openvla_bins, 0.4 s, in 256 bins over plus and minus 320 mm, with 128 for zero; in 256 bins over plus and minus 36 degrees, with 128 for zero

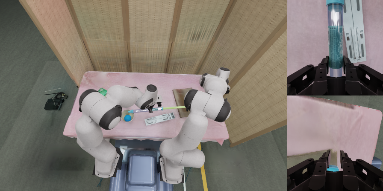R 580 60 1249, 3 75 66, 9 66 -75, 21. L 52 120 1255, -1 52 85, 10 85 -52, 26. Camera 1248, 1 -52 -85

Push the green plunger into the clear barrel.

127 132 135 128 128 128 64 128 128 128 128 128 128 1
